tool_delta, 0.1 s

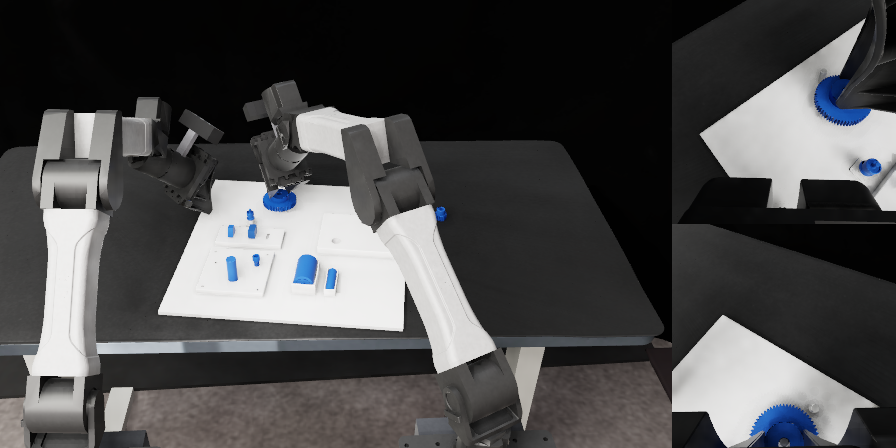R -108 737 1107, -32 71 62, 89 0 46, 30. L -242 757 1079, 54 69 48, 66 0 -75, 0. Camera 776, 0 59 81, 100 0 0

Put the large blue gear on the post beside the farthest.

R498500507500499500486 L495500504500498500500
